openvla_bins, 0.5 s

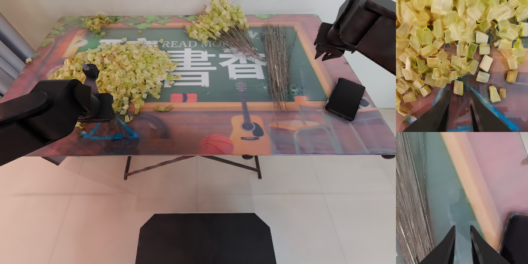R 391 -241 560, 14 19 97, 92 33 -20, 19. L -261 -49 509, 0 14 99, 100 -3 0, 24. Base. Camera 441, -1 -50 -87

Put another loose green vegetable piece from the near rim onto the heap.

128 128 128 128 128 128 51 128 131 136 127 128 128 63 128 128 128
